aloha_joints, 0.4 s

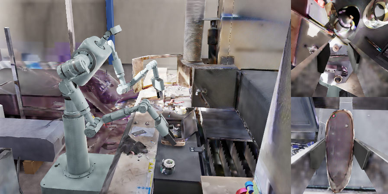R joints 154 -92 -81 -92 0 81 -11, 596 -320 23, 58 2 -82, 3 -100 0, 55. L joints -147 -97 122 -114 9 126 -59, 479 302 84, 18 11 -98, 54 -84 0, 40. Camera 573 -1774 844, -10 93 -34, 99 11 0
[-2.573, -1.686, 2.121, -1.982, 0.152, 2.199, -1.028, 0.46, 2.684, -1.614, -1.416, -1.611, 0.007, 1.406, -0.188, 0.63]

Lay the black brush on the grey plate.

[-2.573, -1.686, 2.121, -1.982, 0.152, 2.199, -1.028, 0.45, 2.662, -1.608, -1.416, -1.582, 0.019, 1.358, -0.194, 0.50]
